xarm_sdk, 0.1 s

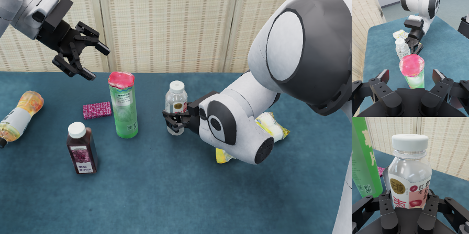R 635 -76 84, 75 57 -34, 61 -80 0, 55. L 636 122 248, -15 -77 -62, -94 30 -15, 85. Camera -39 -33 765, 68 -5 -73, -4 -100 3
right.set_servo_cartesian([634.8, -75.9, 83.6, -179.7, -69.9, 37.0])
right.set_gripper_position(553)
left.set_servo_cartesian([635.8, 121.8, 248.0, -166.3, -50.2, -118.2])
left.set_gripper_position(846)

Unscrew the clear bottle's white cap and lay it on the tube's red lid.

right.set_servo_cartesian([634.9, -76.0, 83.7, -179.6, -69.9, 36.9])
right.set_gripper_position(154)
left.set_servo_cartesian([627.9, 60.1, 273.7, -170.2, -31.3, -127.8])
left.set_gripper_position(845)
